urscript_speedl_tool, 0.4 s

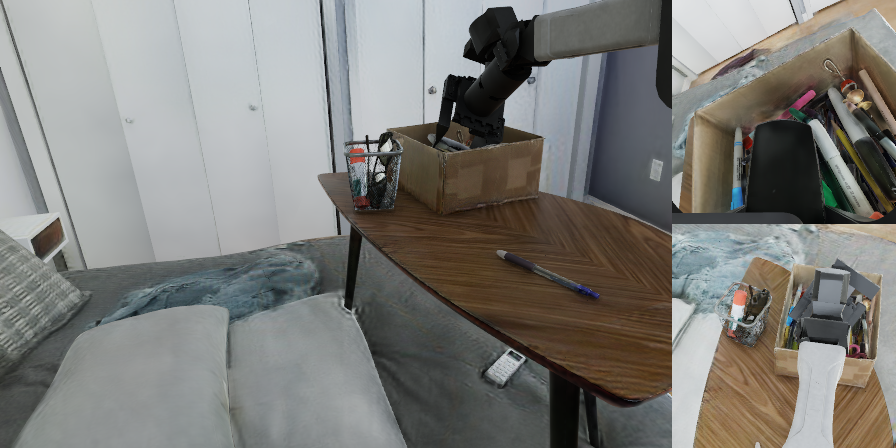R 201 216 828, -25 62 74, 93 37 1, 62. Camera 304, -2 39 92, 100 6 0

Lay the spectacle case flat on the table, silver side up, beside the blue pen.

speedl(in_tool([0.021, -0.012, -0.018, 0.02, 0.04, 0.00]), a=5)
rq_move(79)
